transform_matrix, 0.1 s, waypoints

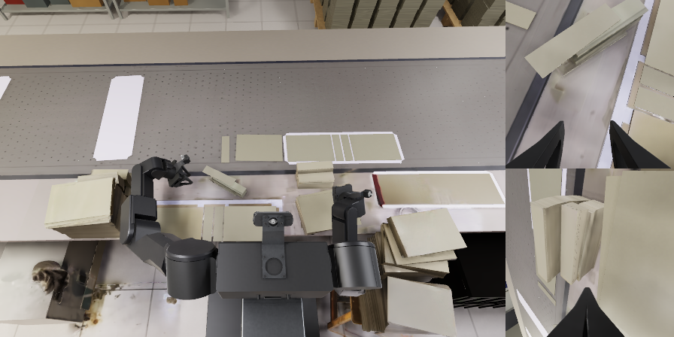R 366 -281 153, 65 17 -74, -72 -18 -67, 0. L 457 325 108, 11 -61 -78, -93 -34 14, 40. Camera -159 43 1249, 50 0 -86, 0 -100 -1
right matrix: 0.247 -0.718 0.651 0.366 -0.969 -0.177 0.173 -0.281 -0.009 -0.674 -0.739 0.153; gripper: 0.000
left matrix: 0.348 -0.931 0.110 0.457 -0.712 -0.339 -0.615 0.325 0.610 0.136 -0.781 0.108; gripper: 0.040

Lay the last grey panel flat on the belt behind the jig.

right matrix: 0.248 -0.715 0.654 0.366 -0.969 -0.181 0.169 -0.282 -0.002 -0.676 -0.737 0.153
left matrix: 0.167 -0.986 0.006 0.491 -0.781 -0.136 -0.610 0.297 0.602 0.097 -0.793 0.100; gripper: 0.048
